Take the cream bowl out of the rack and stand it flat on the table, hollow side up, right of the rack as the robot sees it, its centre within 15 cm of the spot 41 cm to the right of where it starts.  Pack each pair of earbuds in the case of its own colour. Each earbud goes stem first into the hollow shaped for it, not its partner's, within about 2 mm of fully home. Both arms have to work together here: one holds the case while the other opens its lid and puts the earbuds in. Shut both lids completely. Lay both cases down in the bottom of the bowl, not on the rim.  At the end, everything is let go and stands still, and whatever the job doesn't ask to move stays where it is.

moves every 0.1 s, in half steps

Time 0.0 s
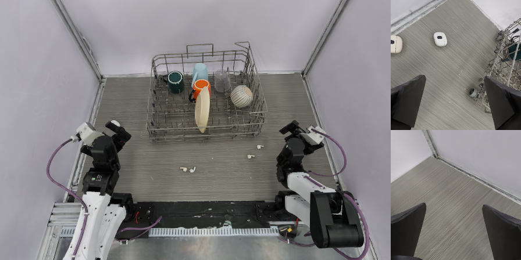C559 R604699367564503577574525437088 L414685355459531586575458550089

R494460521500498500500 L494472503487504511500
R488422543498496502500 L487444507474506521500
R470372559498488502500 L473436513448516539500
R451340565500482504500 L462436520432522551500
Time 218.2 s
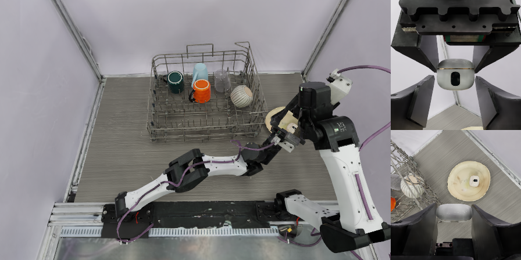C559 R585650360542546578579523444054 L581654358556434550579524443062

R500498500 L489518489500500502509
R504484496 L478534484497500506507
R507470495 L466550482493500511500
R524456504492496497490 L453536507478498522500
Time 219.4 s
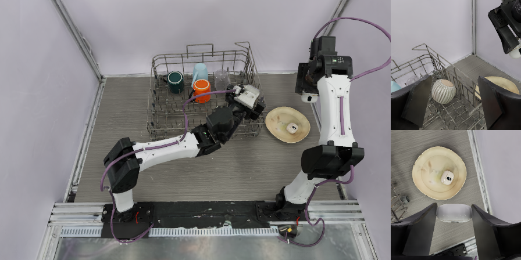C559 R601662385534579551594478472054 L543646373558482579581513443070

R488652577415404489490 L320626530431470531500
R482664562416406496490 L313618517439468526500
R475670552418406500490 L310610509444468520500
R469670533423412506490 L311608499448468517500
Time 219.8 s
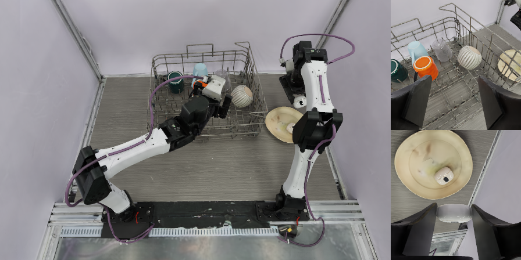C559 R602692398522595520592473528054 L511655378544512589589507455070

R460666522427414511490 L312606493450470515500
R455648508436426514490 L315608481454470514500
R456632498444436516490 L318610474455474512500
R461598486458454516490 L323612462457476510500
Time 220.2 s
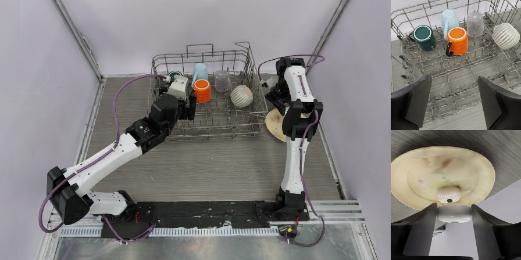C559 R599718401516599495578490562054 L480662377527527592596504471070

R467566485469468513490 L327610456459480508500
R473530485481480512490 L338608450463484506500
R475512487487486511490 L347604444467488505500
R475504487489490509490 L369594445474494503500
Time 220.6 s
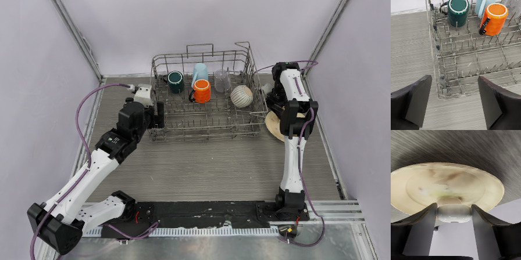C559 R599723401515598490572496569054 L452669371514536592599501485070

R475502487491492509490 L389584445478500504500
R475502487491494509490 L426572456483508504500
R475502487491494509490 L453566465485512505500
R477502488491496507490 L486560480483514504500
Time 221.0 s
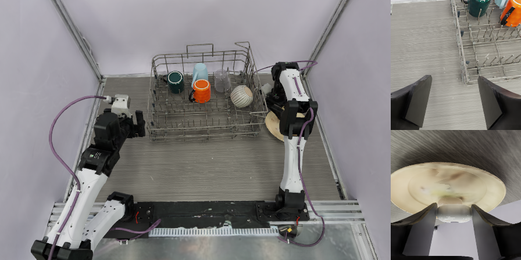C559 R598723401514598489571498570054 L437673364510537592599500489070

R483502490493498505490 L505554490483514504500
R491502493 L512548497483512504500
R498502496 L510546499486508503500
L506546501486506503500
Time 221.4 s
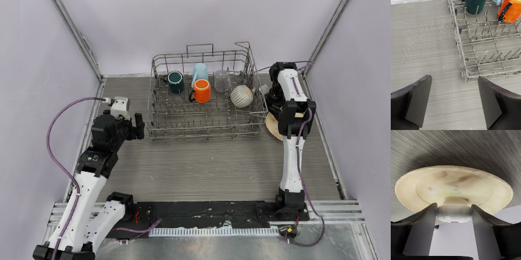C559 R595724399512598486570502571054 L437673363513537592599501485070

R504500500 L506544501486504503500
R504500500 L504540502488504503500
R504500500 L502530502492502501500
R504500500 L500514500
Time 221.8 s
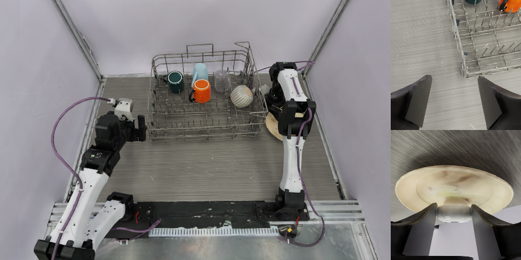C559 R595724399512598486570502571054 L438679363515543589599501483070

R504500500
L498494502
L500494502
L500494502
L500494502
L500496502
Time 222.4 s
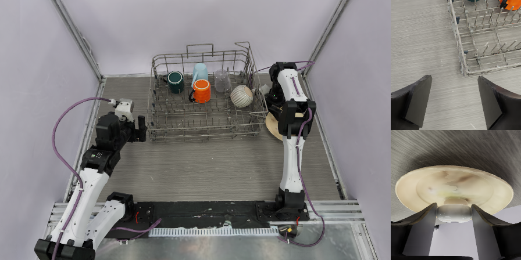C559 R595724399512598486570502571054 L437680363515544589599501483070

L500496502
L500496502
L500496502
L500496502
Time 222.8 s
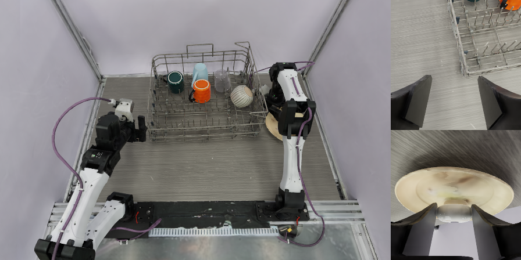C559 R595724399512598486570502571054 L437680363515544589599501483070

R500496502
R500510500
R498524500
R498534500
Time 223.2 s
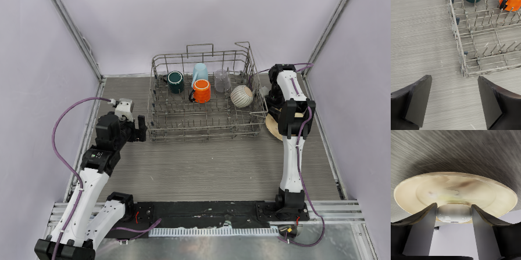C559 R595727398512598483570504571054 L437679363515543589599501483070

R500530504
R501520512508500501490
R501518510508500501490
R497512510506498501490
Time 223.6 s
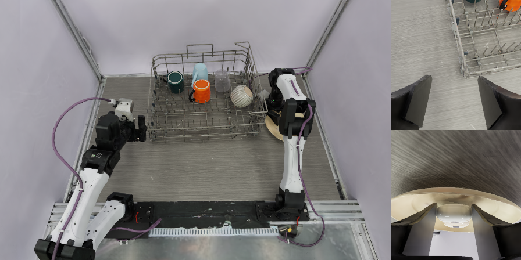C559 R596732398511598484571503570054 L437679363515543589599501483070

R495506508
R495500510506498501490
R495500510506498501490
R495500510506498501490
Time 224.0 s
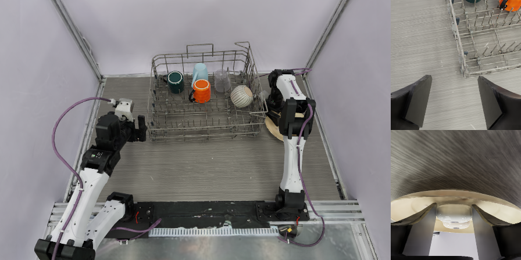C559 R596733398512598484571503570054 L437679363515543589599501483070

R495498510
R497498510
R497498510
R497498510
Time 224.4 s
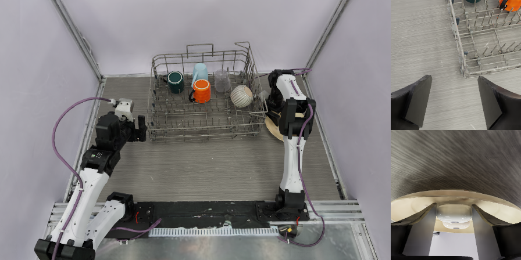C559 R596733398512598484571503570054 L437679363515543589599501483070

R497498510
R497498508
R497498508
R495498506
R498500504
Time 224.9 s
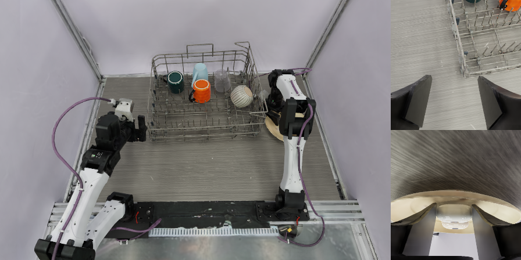C559 R596733399512598486571502571054 L437679363515543589599501483070

hold
hold
hold
R498500500500500500514
R498498502500500500505
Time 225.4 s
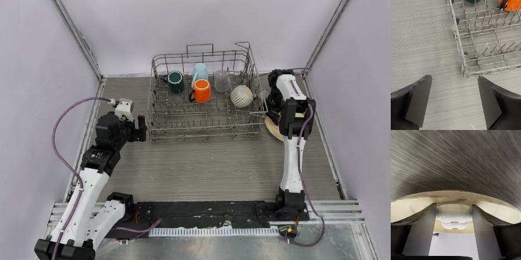C559 R596733399512598487571501571059 L437679363515543589599501483070

hold
R497498494
R497498494
R497498494
R497498494
R499492492496500500509
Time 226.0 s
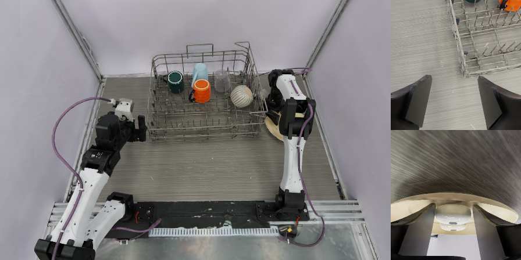C559 R596733400512598488571500571059 L437679363515543589599501483070

R499484492496500500509
R497468490498500500507
R497452486
R498430478
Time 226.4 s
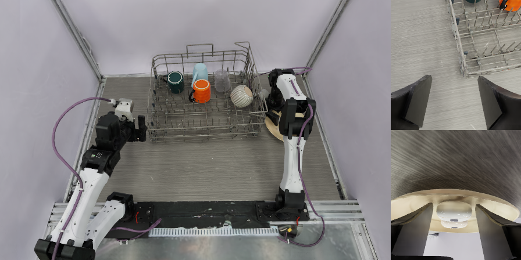C559 R596732399512598487571501570067 L437679363515543589599501483070

R497404470502500500500
R500368460516510500500
R507348450528522499500
R514348439546540499500
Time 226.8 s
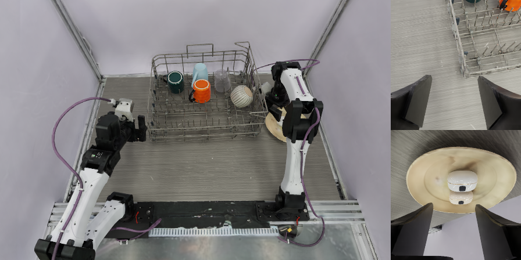C559 R594715394512599493573496568067 L437679363515543589599501483070

R518362440558556500500
R510370457580564508500
R513382469589572511500
R519412470591578517500
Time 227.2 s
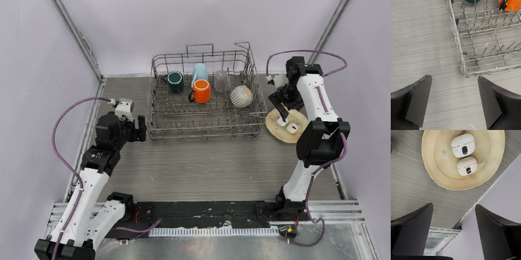C559 R593693382510596525587479544067 L437679363515543589599501483070

R521432470590580523500
R519444470590576527500
R517442468591570531500
R516448463587562531500
